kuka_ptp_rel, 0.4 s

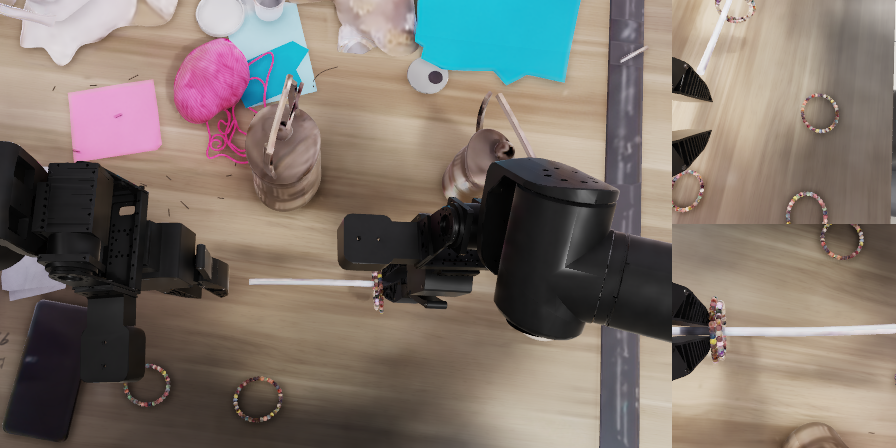R joints -101 -46 105 -126 -51 54 38, 359 -73 79, -5 30 -95, 99 17 0, 7. L joints -70 68 -71 -128 -9 -24 -75, 318 136 136, 4 -30 -95, -11 95 -30, 24. Camera 147 -30 974, 29 4 -96, 13 -99 0

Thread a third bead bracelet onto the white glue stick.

R: GRIP(0.0)
L: PTP_REL {A1 3.50, A2 -4.91, A3 -0.27, A4 7.97, A5 -5.50, A6 -1.54, A7 -5.28}
L: GRIP(24.3)
